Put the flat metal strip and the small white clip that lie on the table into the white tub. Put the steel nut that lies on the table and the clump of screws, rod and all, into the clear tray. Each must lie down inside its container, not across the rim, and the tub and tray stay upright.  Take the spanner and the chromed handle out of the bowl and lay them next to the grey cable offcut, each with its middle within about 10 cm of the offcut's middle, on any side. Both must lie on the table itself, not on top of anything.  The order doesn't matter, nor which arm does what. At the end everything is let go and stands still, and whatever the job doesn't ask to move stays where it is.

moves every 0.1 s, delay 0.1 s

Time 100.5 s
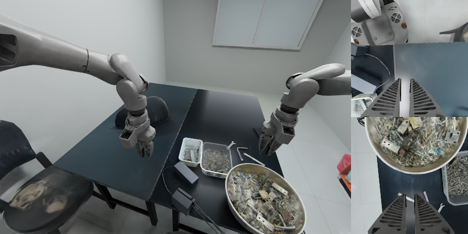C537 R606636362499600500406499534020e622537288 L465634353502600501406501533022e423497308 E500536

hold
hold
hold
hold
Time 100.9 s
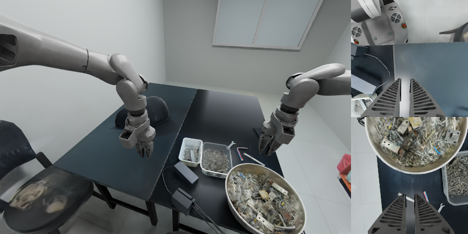C537 R606636362499600500406499534020e622537288 L465634353502600501406501533022e423497308 E500536

hold
hold
hold
hold
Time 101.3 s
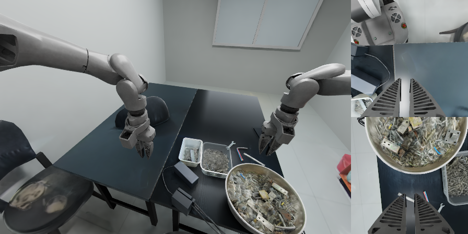C537 R606636362499600500406499534020e622537288 L465634353502600501406501533022e423497308 E500536

hold
hold
hold
hold
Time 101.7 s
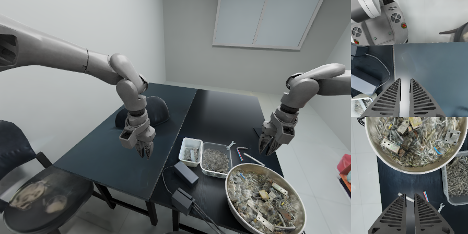C537 R606636362499600500406499534020e622537288 L465634353502600501406501533022e423497308 E500536

done
